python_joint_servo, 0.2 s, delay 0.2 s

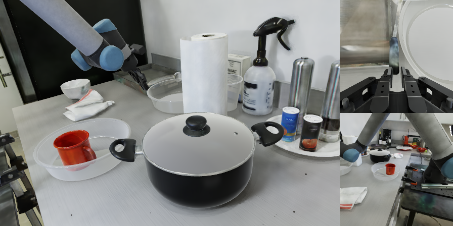R joints -176 -45 97 -168 -94 8, 727 172 63, 44 -4 -90, -9 -100 0, 15. Camera 259 -679 392, 51 74 -44, 79 -60 -9
arm.servo_j([-3.066, -0.787, 1.697, -2.929, -1.640, 0.148])
arm.gripper.move(0.015)

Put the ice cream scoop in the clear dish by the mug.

arm.servo_j([-3.058, -0.814, 1.695, -2.901, -1.633, 0.132])
arm.gripper.move(0.000)
